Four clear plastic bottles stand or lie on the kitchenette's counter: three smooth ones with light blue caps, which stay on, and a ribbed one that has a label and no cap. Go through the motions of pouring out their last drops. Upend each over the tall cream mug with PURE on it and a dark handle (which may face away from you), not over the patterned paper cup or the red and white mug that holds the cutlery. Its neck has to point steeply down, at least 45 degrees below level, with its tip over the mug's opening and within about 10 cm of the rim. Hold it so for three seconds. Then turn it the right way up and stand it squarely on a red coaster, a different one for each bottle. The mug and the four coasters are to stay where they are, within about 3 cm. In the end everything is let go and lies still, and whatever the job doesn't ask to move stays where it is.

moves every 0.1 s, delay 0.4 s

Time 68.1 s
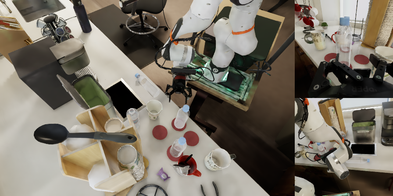C559 R538699361485519403401499515088e584572425

R453486500506505497500
R463489498504504498500
R462491494505504498500
R459494492506505497500
R453495490507506496500
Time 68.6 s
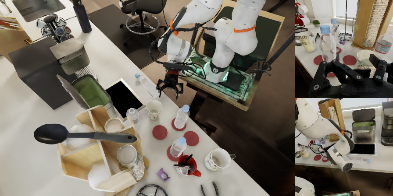C559 R523693364478526406402499522088e591569429

R462495490504505497500
R460498489505505497500
R458502489506506497500
R454505489506507497500
R462506489505505497500
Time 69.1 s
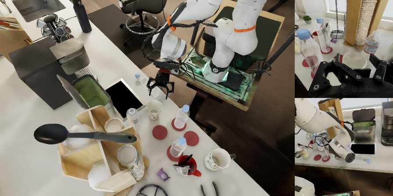C559 R511690363475533409404499527088e592568429

R466510488504504497500
R469512489504504497500
R471512490504504497500
R473511490503504497500
R477510491503503498500
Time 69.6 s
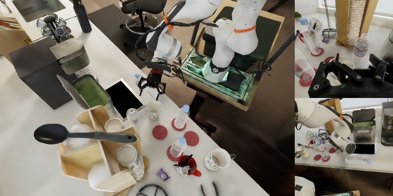C559 R498688360469540414406499533088e591569426

R482509493502502498500
R484510493
R485510493501502498500
R485511493
R485511492502502499500
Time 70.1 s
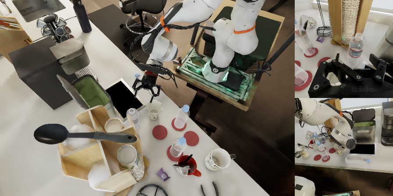C559 R491689358467545417407499536088e588571423

R485510492
R488509493
R490508494
R492507495
R492507496
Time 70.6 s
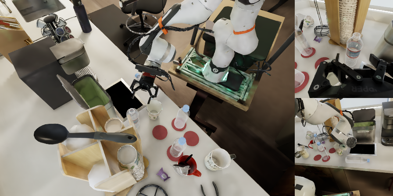C559 R488691357466547418407499537088e586572421

R493506496
R494506496
R496505497
R498503498
hold
